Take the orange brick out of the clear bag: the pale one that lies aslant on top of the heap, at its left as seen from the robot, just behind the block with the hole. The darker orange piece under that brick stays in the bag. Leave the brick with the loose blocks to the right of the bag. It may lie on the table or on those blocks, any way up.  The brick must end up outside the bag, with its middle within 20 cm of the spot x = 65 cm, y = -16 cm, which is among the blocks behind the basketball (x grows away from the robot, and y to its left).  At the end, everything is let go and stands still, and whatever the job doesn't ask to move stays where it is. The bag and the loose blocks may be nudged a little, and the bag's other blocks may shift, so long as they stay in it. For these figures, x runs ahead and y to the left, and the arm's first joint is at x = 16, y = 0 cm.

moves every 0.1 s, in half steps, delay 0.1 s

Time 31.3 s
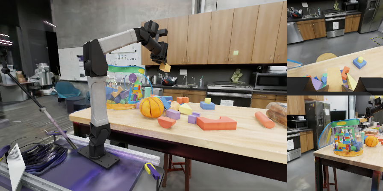C511 R532496458559534573577503436025

R595526498499510486490
R581520499499508488490
R583526497499508488490
R583524497499508486490
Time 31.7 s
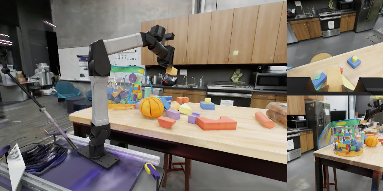C511 R542501456563535569573502432025

R595528494499510486490
R579522496497508488490
R581526497497508488490
R583528495497510488490
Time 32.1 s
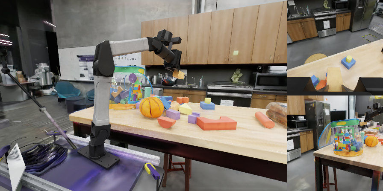C511 R551506454567535565570501428024

R598530488498512486490
R583526491497510488490
R584530489495510487490
R586528489495512487490
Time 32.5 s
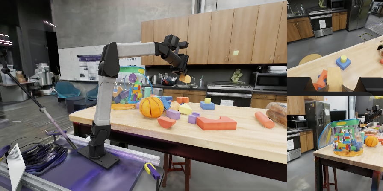C511 R561512453570536562566501425024

R598530484496514485490
R584522487498512486490
R584522485495512487490
R584516485496514485490
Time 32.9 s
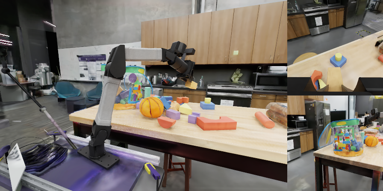C511 R570521451571539558563501422024

R594522486494514485490
R582512487496514483490
R574522486493512487490
R568530489491512491490
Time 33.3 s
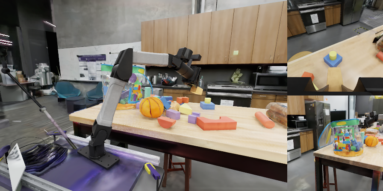C511 R578529450573542555560501420024

R571542491489510493490
R561530490491510493490
R551540489488508497490
R543536491488508497490
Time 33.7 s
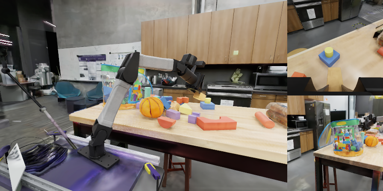C511 R583538450572546552558500419024

R541536492486506497490
R535542492486506499490
R531538491486504501490
R527532491488504499490
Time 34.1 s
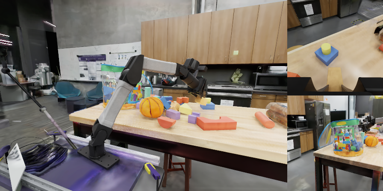C511 R585545451571550549557500418024

R525524493490504497490
R521520490490504495490
R521522490490504495490
R521528492490504497490
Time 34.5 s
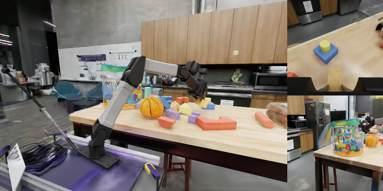C511 R586548451570552548557499418024

R521534492490504497490
R521540492490504497490
R521536492490504497490
R521532492490504497490
R521526494492502495490
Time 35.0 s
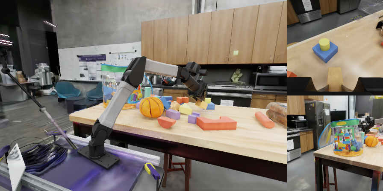C511 R586550450570553548557499418023

R521522494492502495490
R521520494493502493490
R521520494493502493490
R519518494493502493490
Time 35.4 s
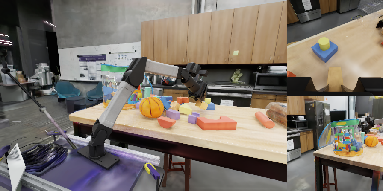C511 R586551450570553547557498418023

R515512496494502495490
R508504497
R506496499
R504492500
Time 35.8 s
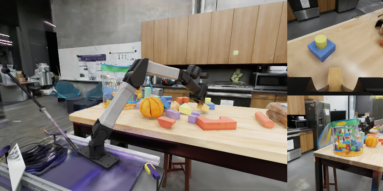C511 R588554449571554545556495417023

R502494500
R500494500
R500496500
R500496500
R500496500
R500496500
R500496502
R500496502
R500496500
R500496500
R500496500
R500496500502500500528
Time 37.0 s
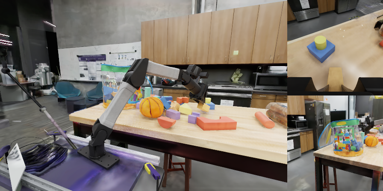C511 R588553449572553545556494417023

R500496500502500500528
R500496502502500500520
R500496500
hold
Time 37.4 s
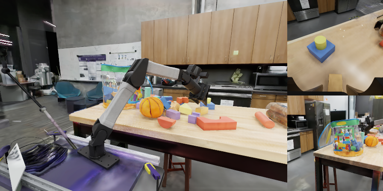C511 R588553449572553545556494417051

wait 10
R498496502
hold
hold
R483454494503500494500
R467410486507500489500
R442372480510498485500
R420348473510498483500
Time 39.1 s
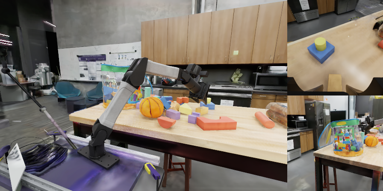C511 R588549449573551545555495417050

R394362477509494489500
R375400483506492499500
R372458492501492510500
R377502501496490518500
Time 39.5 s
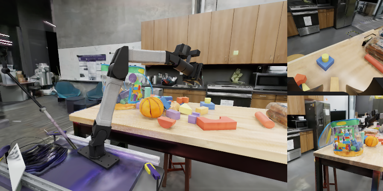C511 R576521444579536549554494416050

R382524510494490521500
R409536504492492521500
R410526498492492519500
R406514496492494517500
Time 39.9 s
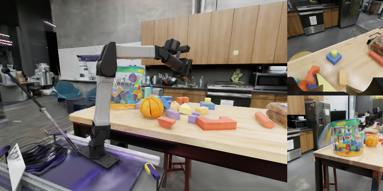C511 R562518445576539553558496419050

R390508494492492515500
R408510496495494513500
R406514494493492513500
R406520494492492515500
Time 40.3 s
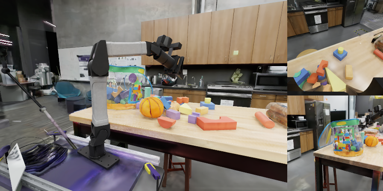C511 R550514446573540556562498422050

R394530497490488517500
R412530495490490515500
R410528494489490513500
R406530496489488513500
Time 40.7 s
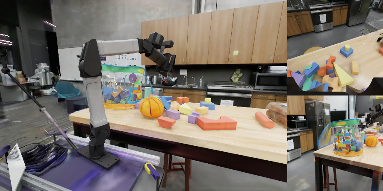C511 R538511447568541560566499425050

R392534499488484515500
R412534493489488513500
R416534491489486513500
R412540495487482513500
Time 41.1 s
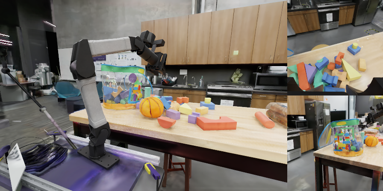C511 R525510448563542566573500431050

R395546501485478512500
R412544499485482512500
R414542495487480511500
R414542495487478511500
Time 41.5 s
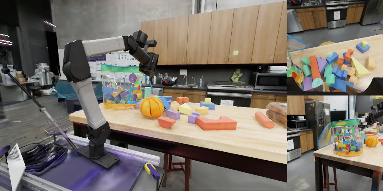C511 R514510450555544571579500438050

R400548499485474510500
R414544499485476510500
R416546497485476508500
R414550497483474508500
